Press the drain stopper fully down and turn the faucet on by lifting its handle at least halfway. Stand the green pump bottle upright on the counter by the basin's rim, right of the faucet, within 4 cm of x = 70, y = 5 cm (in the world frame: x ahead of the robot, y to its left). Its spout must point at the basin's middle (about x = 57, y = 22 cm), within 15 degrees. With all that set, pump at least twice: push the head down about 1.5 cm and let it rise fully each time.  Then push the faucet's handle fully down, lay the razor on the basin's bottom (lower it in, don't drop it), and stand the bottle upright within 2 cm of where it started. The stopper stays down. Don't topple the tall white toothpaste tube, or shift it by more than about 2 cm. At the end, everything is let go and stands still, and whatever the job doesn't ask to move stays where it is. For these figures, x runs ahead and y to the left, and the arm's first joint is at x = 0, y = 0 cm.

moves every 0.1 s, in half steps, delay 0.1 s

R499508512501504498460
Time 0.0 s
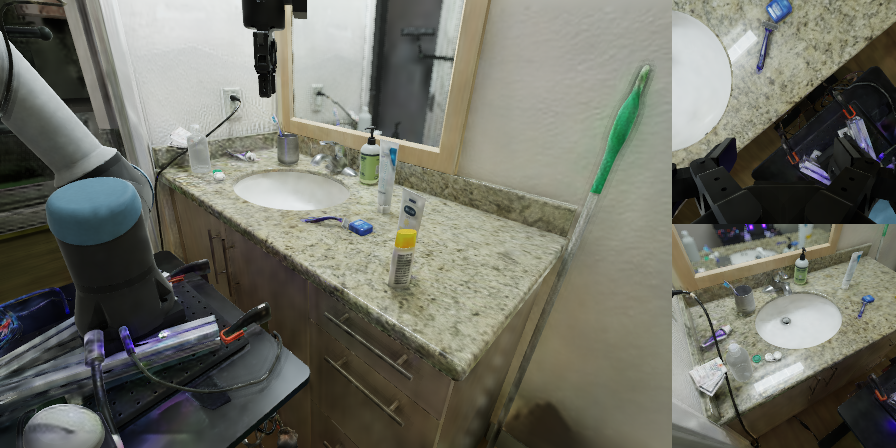C527 R466519425500600498508498400085

R495514524503510497460
R488534557507522492460
R484550579509532490460
R476568604512542487460
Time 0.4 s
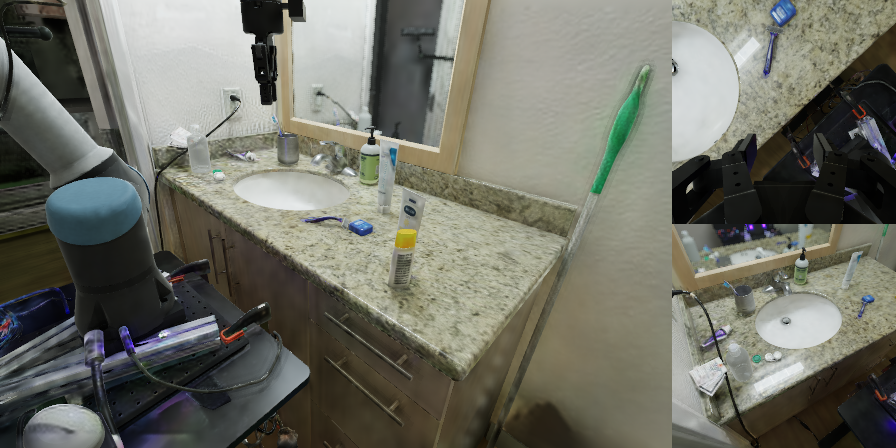C527 R465522431504600501499501400045

R477572610513546485460
R472576617513548483475
R475576616513546485490
R473578615513546485500
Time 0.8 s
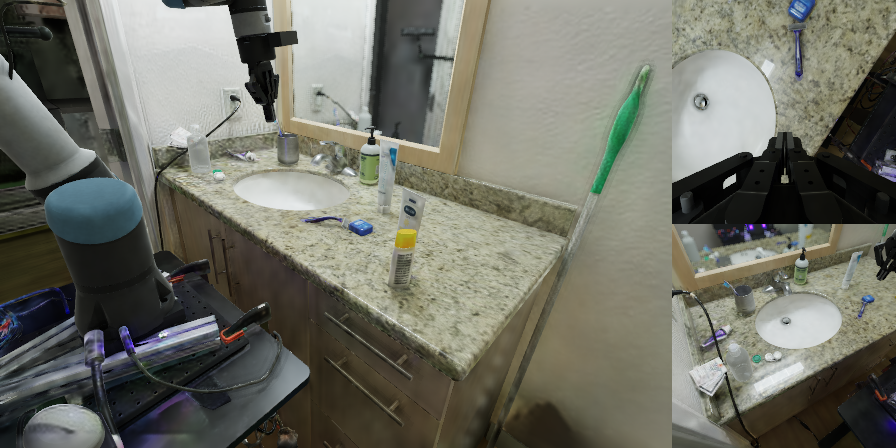C527 R461534452515599507472511405001

R474578613513546485500
R473578615513548483500
R474578613513548485499
R474578613513548485499
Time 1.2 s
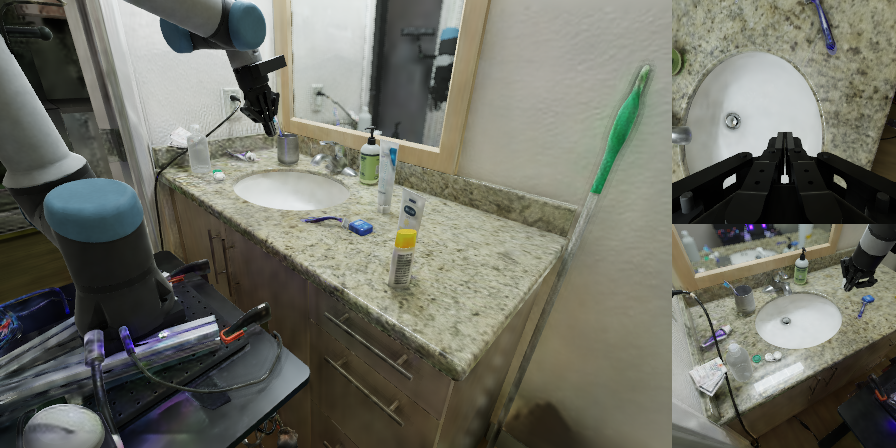C527 R457547473528596509447524419001

R474576613513548485499
R473576615513548483499
R476576614511548482499
R476574614511546482499
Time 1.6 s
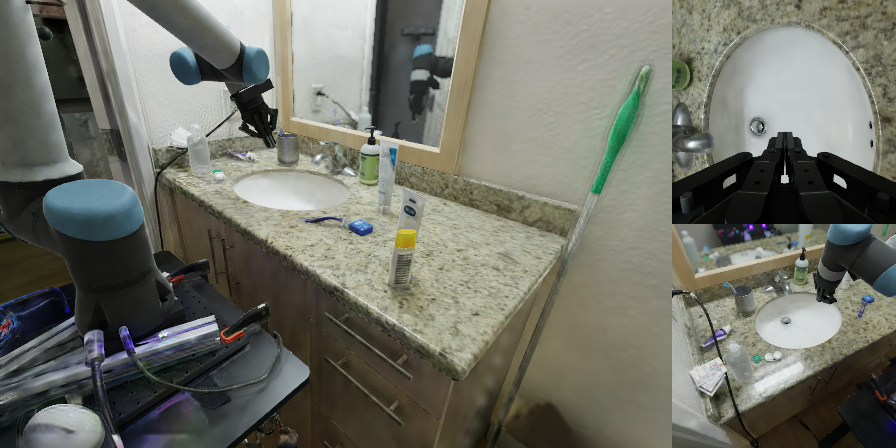C527 R453560494540591507428536441001

R476574614513546483499
R475568607513544485499
R478564598513542485499
R484548570507530490499
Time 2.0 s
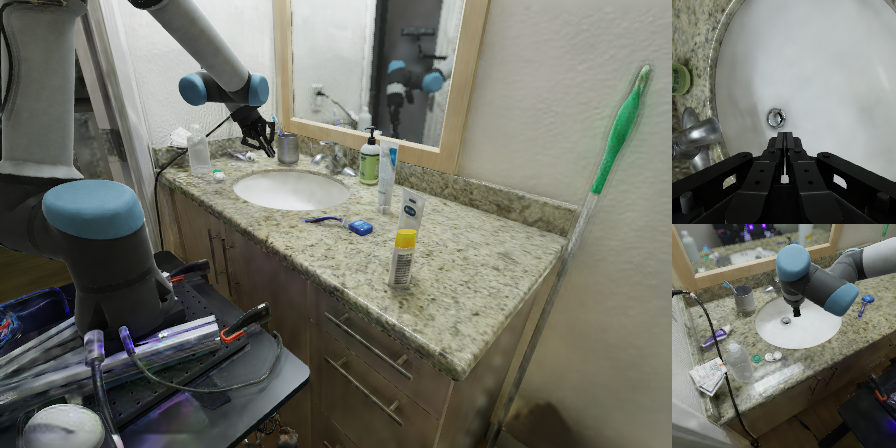C527 R449572514551586501419548467001

R487536546504520493499
R493518519501508498499
R496510507
R499504498
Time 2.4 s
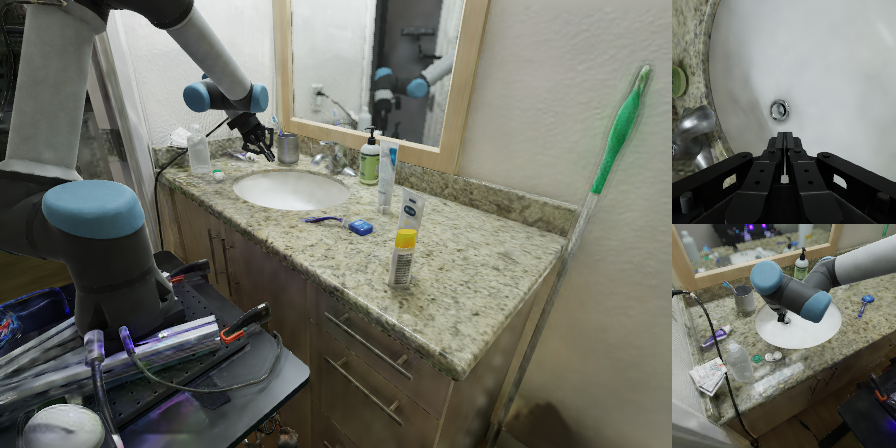C527 R447577522554584498418553478001

R499506498
R499506498
R499504498
hold
hold
